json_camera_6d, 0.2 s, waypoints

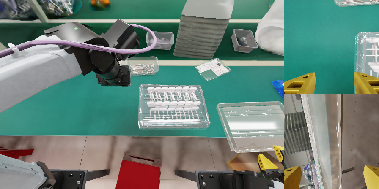R 504 232 492, -4 -66 75, -4 75 66, 71. L -88 -53 460, 0 10 100, 100 0 0, 42. Camera 560, 0 -49 -87
{"right": {"position": [0.504, 0.232, 0.492], "rotation": [0.998, 0.006, 0.055, -0.040, 0.753, 0.657], "gripper": 0.071}, "left": {"position": [-0.088, -0.053, 0.460], "rotation": [0.001, -0.995, 0.097, 1.000, 0.001, 0.000], "gripper": 0.042}}

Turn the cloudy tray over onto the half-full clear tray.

{"right": {"position": [0.508, 0.206, 0.504], "rotation": [0.999, -0.024, 0.032, -0.003, 0.760, 0.650], "gripper": 0.070}, "left": {"position": [-0.088, -0.053, 0.460], "rotation": [0.002, -0.995, 0.099, 1.000, 0.002, 0.001], "gripper": 0.043}}
